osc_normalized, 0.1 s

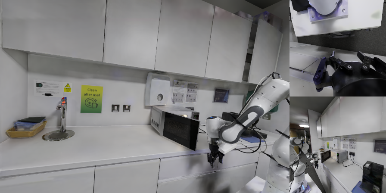R 271 100 -21, -16 -17 -97, 6 98 -18, 88. Camera -119 958 480, 86 -50 -9, -49 -87 10

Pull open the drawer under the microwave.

[0.006, 0.030, -0.036, -0.068, -0.023, 0.050, -1.00]
